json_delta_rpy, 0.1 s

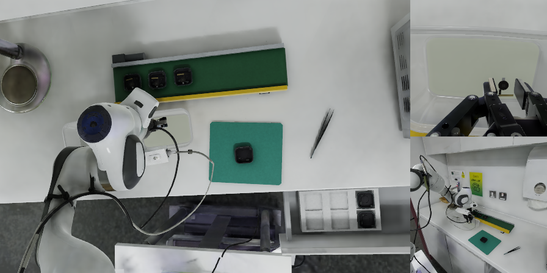R 566 93 19, 0 0 -100, -18 98 0, 30. Camera 549 -210 917, -1 17 -99, 0 -99 -17

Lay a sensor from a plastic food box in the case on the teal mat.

{"arm": {"position": {"x": 0.1, "y": 0.3, "z": -2.7}, "rotation": {"roll": 0.0, "pitch": 0.1, "yaw": -0.1}, "grip": 0.26}}
